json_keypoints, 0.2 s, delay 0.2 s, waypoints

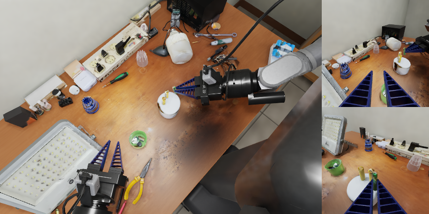R 318 -33 106, 71 64 -27, 67 -74 0, 10. L 308 242 187, 58 -80 -15, -81 -59 1, 24. Camera 154 213 720, 24 -25 -94, -71 -70 0
{"right": {"points": [232.5, -110.2, 139.0, 308.2, -21.8, 106.0, 328.1, -43.9, 106.1]}, "left": {"points": [238.4, 337.5, 205.4, 290.7, 228.8, 187.2, 325.8, 254.5, 186.9]}}

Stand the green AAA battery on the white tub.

{"right": {"points": [222.2, -105.5, 116.2, 303.3, -18.0, 99.0, 318.0, -34.4, 99.0]}, "left": {"points": [238.5, 337.2, 205.5, 291.1, 228.7, 188.0, 325.9, 254.1, 187.7]}}
